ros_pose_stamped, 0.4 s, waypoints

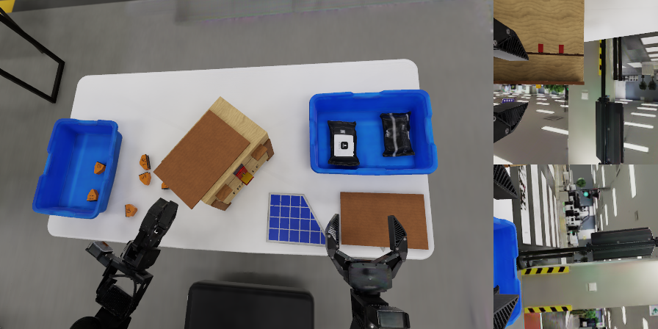R 364 -332 227, 100 2 6, 3 -100 -7, 103. L 352 119 189, 92 -40 0, 0 0 100, 51. Camera 296 -199 855, 23 18 -96, 6 -98 -17
right_pose: {position: {x: 0.3636, y: -0.3323, z: 0.2272}, orientation: {x: -0.684, y: 0.014, z: -0.729, w: 0.034}}
right_gripper: {position: 0.1034}
left_pose: {position: {x: 0.3519, y: 0.1191, z: 0.1886}, orientation: {x: 0.591, y: 0.389, z: 0.388, w: 0.590}}
left_gripper: {position: 0.0510}

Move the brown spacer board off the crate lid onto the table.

left_pose: {position: {x: 0.3928, y: 0.1054, z: 0.1908}, orientation: {x: 0.592, y: 0.388, z: 0.388, w: 0.591}}
left_gripper: {position: 0.0238}
